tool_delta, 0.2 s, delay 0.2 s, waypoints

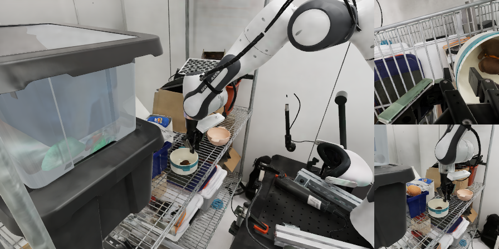R 33 579 800, 2 100 -2, -68 0 -73, 30. Camera 650, 0 49 87, 100 0 0

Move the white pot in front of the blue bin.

R492500516499497500501
